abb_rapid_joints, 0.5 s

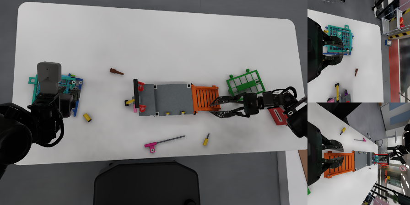R joints -52 -49 93 -56 -46 -35 57, 405 -185 37, -4 85 -53, 100 4 0, 22. L joints -17 64 -25 -107 92 52 35, 465 343 80, 49 -5 -87, -8 -100 1, 26. Camera 300 194 843, 15 -18 -97, -3 -98 18
T_ROB_R: MoveAbsJ [-51.9,-48.8,92.7,-55.9,-46.2,-34.6,57.1], vmax, fine, tool0;
T_ROB_R: g_MoveTo 21.9;
T_ROB_L: MoveAbsJ [-17.5,63.6,-24.6,-106.7,92.4,52.1,35.1], vmax, fine, tool0;
T_ROB_L: g_MoveTo 25.6;

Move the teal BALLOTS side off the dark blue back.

T_ROB_R: MoveAbsJ [-52.3,-50.1,92.6,-56.5,-46.6,-34.7,58.0], vmax, fine, tool0;
T_ROB_R: g_MoveTo 22.2;
T_ROB_L: MoveAbsJ [-17.8,62.7,-25.0,-105.4,91.0,52.4,34.3], vmax, fine, tool0;
T_ROB_L: g_MoveTo 25.5;
